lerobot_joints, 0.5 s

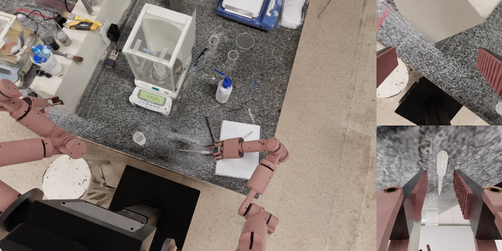R joints -69 80 116 -66 47 110 70, 397 -234 38, -17 66 -73, -97 -24 0, 29. L joints -138 -121 59 -139 59 135 10, 334 454 200, 32 3 -95, 62 -76 18, 81. Camera 169 -216 1220, 26 9 -96, 32 -95 0
{"right_j1.pos": -68.6, "right_j2.pos": 79.9, "right_j3.pos": 116.3, "right_j4.pos": -66.0, "right_j5.pos": 47.4, "right_j6.pos": 110.2, "right_j7.pos": 69.8, "right_grip.pos": 36, "left_j1.pos": -137.5, "left_j2.pos": -121.2, "left_j3.pos": 59.5, "left_j4.pos": -138.9, "left_j5.pos": 58.6, "left_j6.pos": 135.2, "left_j7.pos": 10.3, "left_grip.pos": 100}

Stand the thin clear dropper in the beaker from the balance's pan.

{"right_j1.pos": -69.1, "right_j2.pos": 80.5, "right_j3.pos": 116.5, "right_j4.pos": -66.7, "right_j5.pos": 47.3, "right_j6.pos": 109.9, "right_j7.pos": 70.2, "right_grip.pos": 36, "left_j1.pos": -137.5, "left_j2.pos": -121.2, "left_j3.pos": 59.5, "left_j4.pos": -138.9, "left_j5.pos": 58.6, "left_j6.pos": 135.2, "left_j7.pos": 10.3, "left_grip.pos": 100}
